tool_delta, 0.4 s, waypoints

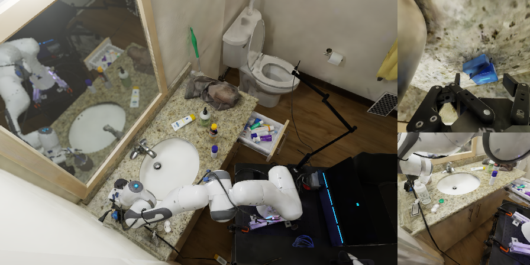R -476 1465 251, -50 84 -22, 44 2 -90, 77. Camera 1484, -1 89 46, 100 1 0

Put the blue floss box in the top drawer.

R500500501500500500501
